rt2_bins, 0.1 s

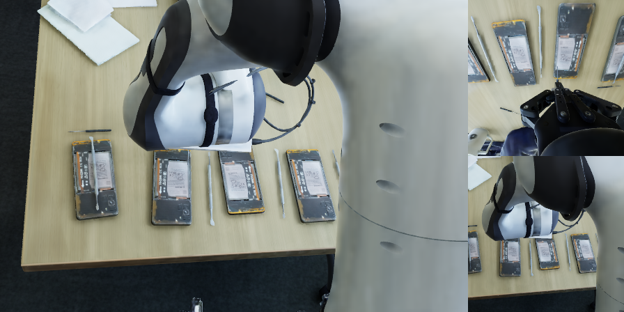R 532 90 51, 16 0 -99, 3 100 0, 4. Camera -32 211 850, 53 -21 -82, -9 -98 19

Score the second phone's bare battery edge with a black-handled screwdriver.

0 122 130 125 129 144 129 255
